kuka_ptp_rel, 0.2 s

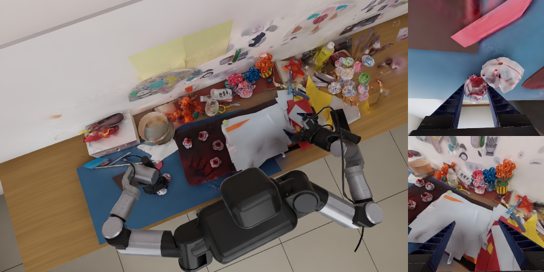R joints 54 -47 -45 -125 -110 46 -145, 246 -426 170, 76 29 -59, 38 -93 3, 103. L joints -50 74 -65 -105 87 78 46, 233 291 14, -27 -3 -96, 1 -100 3, 51. Camera 165 83 1488, 15 -8 -99, -44 -90 0

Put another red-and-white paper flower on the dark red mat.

L: PTP_REL {A1 -0.69, A2 1.04, A3 0.51, A4 -0.99, A5 1.10, A6 0.86, A7 -0.19}
L: GRIP(48.8)
